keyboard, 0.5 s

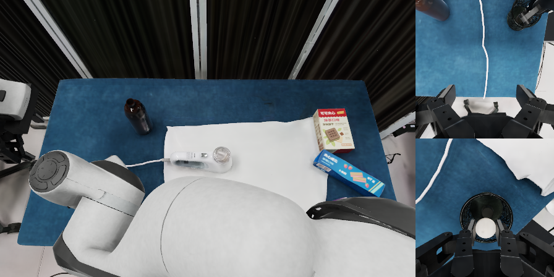R -252 728 103, -1 100 -1, 65 0 -76, 28. L -401 561 224, -1 100 -1, 1 -1 -100, 85. Camera 857, 0 93 37, 100 0 0

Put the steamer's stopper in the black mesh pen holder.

R> f23 s2 k1 j1 x28
